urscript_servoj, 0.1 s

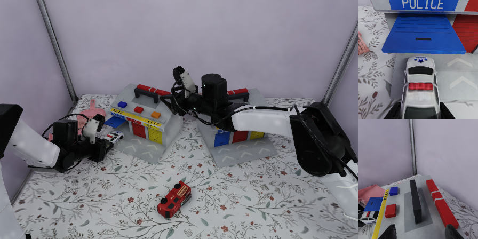R joints 40 144 115 21 -15 -1, 513 93 195, 57 82 -12, 82 -57 -1, 50. L joints -4 107 37 35 17 11, 426 320 44, 77 -35 -53, -41 -91 1, 39. Camera -173 39 657, 77 2 -64, 2 -100 -1
servoj([0.6950, 2.5071, 2.0127, 0.3602, -0.2627, -0.0118]) # right
rq_move(120) # right
servoj([-0.0642, 1.8595, 0.6446, 0.6101, 0.2976, 0.1929]) # left
rq_move(152) # left

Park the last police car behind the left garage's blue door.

rq_move(123) # right
servoj([-0.0672, 1.8594, 0.6526, 0.6398, 0.2989, 0.1853]) # left
rq_move(255) # left
